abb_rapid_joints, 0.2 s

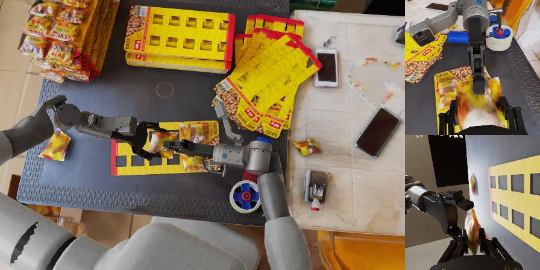R joints 24 0 -41 -61 79 67 14, 313 200 116, -23 94 -27, 7 -26 -96, 15. L joints 2 80 42 -96 -46 -23 -43, 308 226 118, 24 -85 -47, -96 -27 -2, 66. Camera 127 7 1142, 24 11 -96, 43 -90 0
T_ROB_R: MoveAbsJ [23.9,0.3,-41.2,-61.1,78.8,67.4,14.0], vmax, fine, tool0;
T_ROB_R: g_MoveTo 15.1;
T_ROB_L: MoveAbsJ [2.1,80.5,41.5,-95.9,-46.1,-23.0,-43.4], vmax, fine, tool0;
T_ROB_L: g_MoveTo 66.4;

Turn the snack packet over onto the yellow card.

T_ROB_R: g_MoveTo 11.9;
T_ROB_L: MoveAbsJ [2.0,80.4,41.5,-95.9,-46.0,-23.0,-43.5], vmax, fine, tool0;
T_ROB_L: g_MoveTo 63.1;
